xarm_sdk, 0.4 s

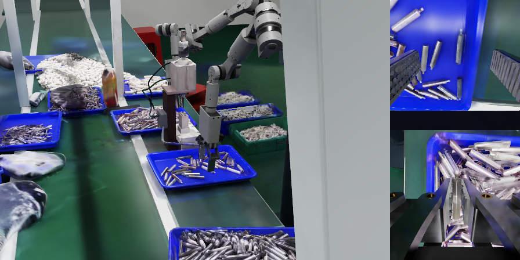R 408 -304 99, -1 22 -98, 99 11 2, 10. L 458 237 83, 6 -4 -100, -5 100 -4, 79. Camera 901 1625 851, -26 -88 -40, -96 28 0
right.set_servo_cartesian([408.2, -304.4, 98.8, 178.8, -12.7, 96.8])
right.set_gripper_position(101)
left.set_servo_cartesian([457.9, 236.6, 83.3, -177.6, 3.3, -177.2])
left.set_gripper_position(834)

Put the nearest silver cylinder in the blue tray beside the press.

right.set_servo_cartesian([406.9, -310.6, 65.3, 180.9, -0.3, 104.4])
right.set_gripper_position(0)
left.set_servo_cartesian([457.2, 244.0, 85.3, -180.2, 1.7, -180.8])
left.set_gripper_position(847)
